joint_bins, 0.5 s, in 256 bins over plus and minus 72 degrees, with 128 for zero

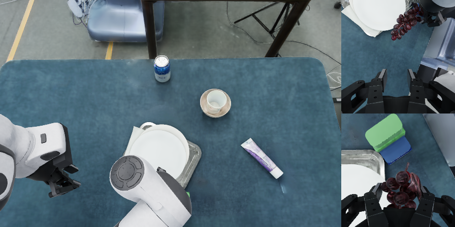R joints 6 2 37 -150 -5 145 121, 299 27 104, -5 -10 -99, -88 47 0, 57. L joints 2 -32 3 -155 -12 114 31, 325 230 266, -12 -22 -97, -90 -38 20, 35. Camera 250 -28 882, 38 2 -92, 2 -100 -1

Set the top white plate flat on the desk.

115 127 118 136 134 129 52 51 128 145 135 121 94 139 111 55
